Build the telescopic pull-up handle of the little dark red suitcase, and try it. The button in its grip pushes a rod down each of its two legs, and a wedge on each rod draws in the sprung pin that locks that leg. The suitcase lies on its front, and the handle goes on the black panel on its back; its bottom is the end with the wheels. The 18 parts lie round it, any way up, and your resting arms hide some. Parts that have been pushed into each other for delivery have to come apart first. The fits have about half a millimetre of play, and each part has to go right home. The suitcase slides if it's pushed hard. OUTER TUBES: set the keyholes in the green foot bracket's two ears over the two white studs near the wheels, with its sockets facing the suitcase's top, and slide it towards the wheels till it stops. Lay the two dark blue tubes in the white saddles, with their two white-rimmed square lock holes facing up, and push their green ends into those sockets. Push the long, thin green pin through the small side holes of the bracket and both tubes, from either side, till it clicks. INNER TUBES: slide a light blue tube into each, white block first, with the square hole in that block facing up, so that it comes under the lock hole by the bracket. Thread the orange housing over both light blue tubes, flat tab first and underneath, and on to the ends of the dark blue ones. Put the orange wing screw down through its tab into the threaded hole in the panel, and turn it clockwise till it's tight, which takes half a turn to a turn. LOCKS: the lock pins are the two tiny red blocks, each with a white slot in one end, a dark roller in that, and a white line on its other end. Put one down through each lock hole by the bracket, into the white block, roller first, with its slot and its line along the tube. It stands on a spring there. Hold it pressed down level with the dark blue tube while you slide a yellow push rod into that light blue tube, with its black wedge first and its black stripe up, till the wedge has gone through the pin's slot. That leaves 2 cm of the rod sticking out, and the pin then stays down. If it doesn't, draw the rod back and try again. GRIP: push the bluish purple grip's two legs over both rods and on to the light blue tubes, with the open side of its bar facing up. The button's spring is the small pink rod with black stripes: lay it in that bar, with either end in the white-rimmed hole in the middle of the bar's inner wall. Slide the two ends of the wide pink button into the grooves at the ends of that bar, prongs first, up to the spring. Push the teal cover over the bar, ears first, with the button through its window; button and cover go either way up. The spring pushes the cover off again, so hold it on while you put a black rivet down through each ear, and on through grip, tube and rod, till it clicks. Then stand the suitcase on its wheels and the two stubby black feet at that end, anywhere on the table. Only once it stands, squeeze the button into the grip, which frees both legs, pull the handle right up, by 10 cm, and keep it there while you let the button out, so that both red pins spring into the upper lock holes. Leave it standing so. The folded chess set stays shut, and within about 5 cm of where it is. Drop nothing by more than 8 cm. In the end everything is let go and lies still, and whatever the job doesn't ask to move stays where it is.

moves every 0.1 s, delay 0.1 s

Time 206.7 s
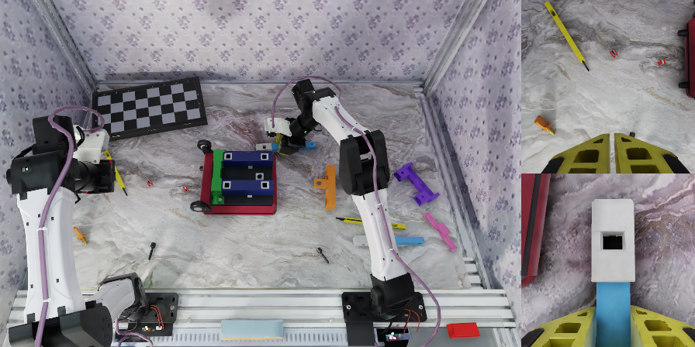C559 R513740413449586495491500600019 L414679352499588547600499503000

hold
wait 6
R502484501
R504469501501501500490
R517458502508501496490
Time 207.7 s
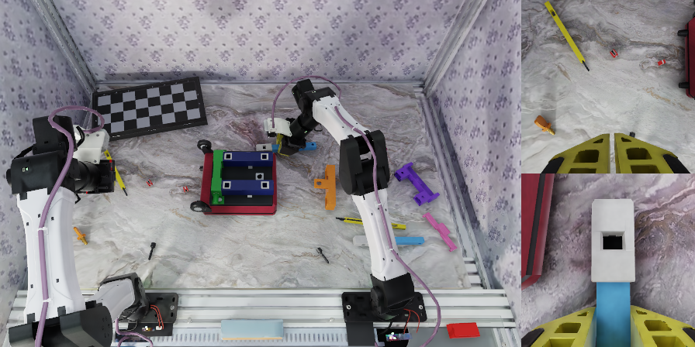C559 R513739412449586494491501600019 L414679352499588547600499504000

R529453502514501492490
R547449499519502487490
R557443502526502485490
R558445495526502486490
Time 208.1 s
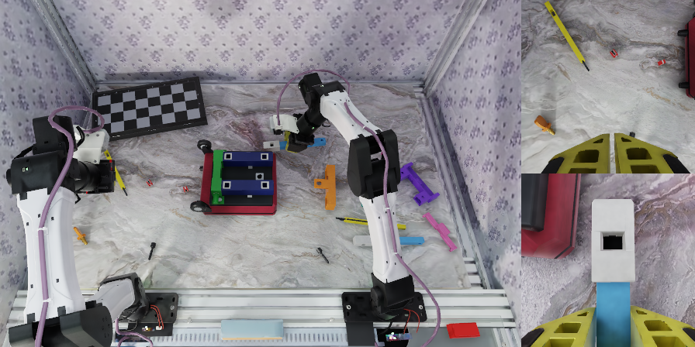C559 R523727408458591502492494600019 L414679352499588547600499504000

R553451488524502487490
R537464471516502492490
R525475458510502497490
R508488447501501503490
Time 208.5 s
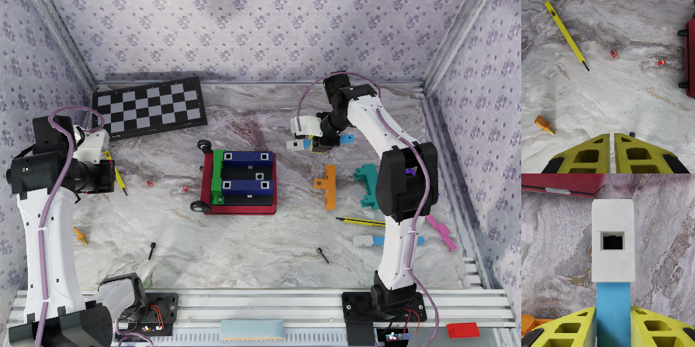C559 R536716398466593514493483598019 L414679352499588547600499504000

R497495443496501508490
R487500448493502511490
R481502450490503514490
R477502461491503514490
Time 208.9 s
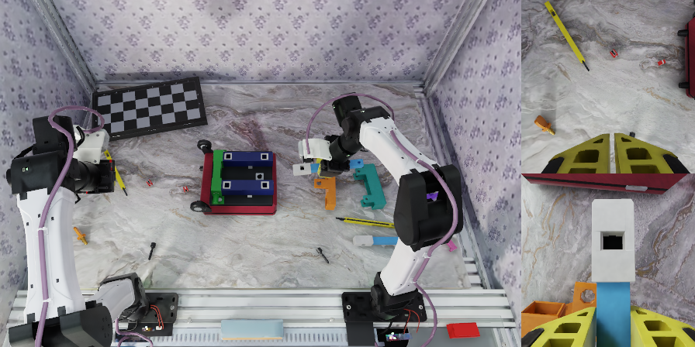C559 R538717376462592504496494600019 L414679352499588547600499504000

R477501469493503513490
R477500483497502511490
R477499491500502509490
R476498499502501507490
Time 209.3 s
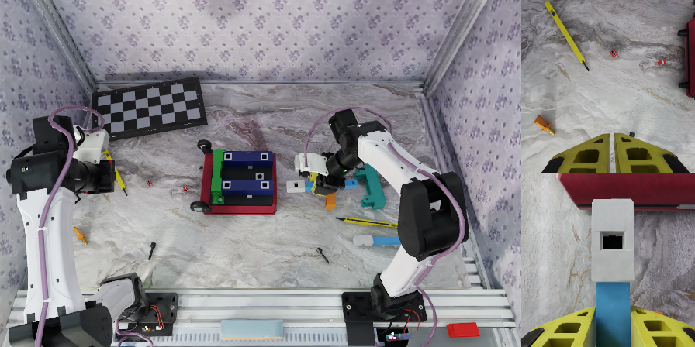C559 R533720368455589496498503600019 L414679352499588547600499504000

R477498501503501505490
R482497503503501504490
R488497503503501504490
R493498503502502504490
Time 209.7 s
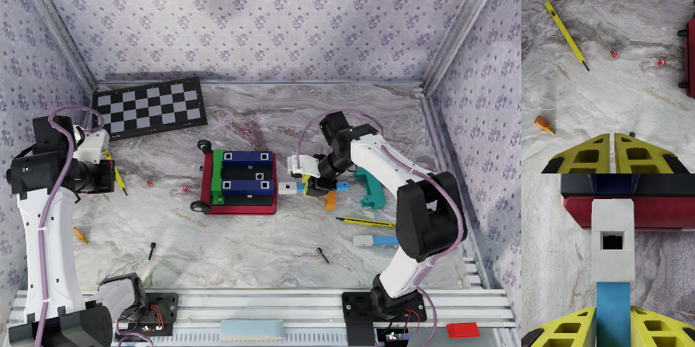C559 R528720367454589497497502600019 L414679352499588547600499504000

R494498503502501503490
R495498502502501503490
R495498501502501503490
R496498501502500503490
